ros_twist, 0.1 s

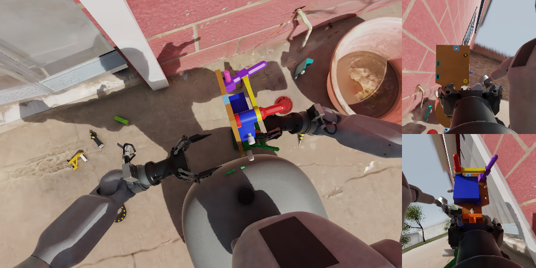R 332 -42 424, 21 91 35, 94 -9 -34, 60. L 294 69 500, 4 -98 19, -92 4 39, 93. Camera 312 99 1142, 5 -2 -100, -32 -95 0

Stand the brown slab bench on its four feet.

right_twist: {linear: {x: -0.124, y: 0.117, z: 0.136}, angular: {x: 0.50, y: 0.06, z: -0.14}}
right_gripper: {position: 0.019}
left_twist: {linear: {x: 0.000, y: 0.000, z: 0.000}, angular: {x: 0.00, y: 0.00, z: 0.00}}
left_gripper: {position: 0.094}
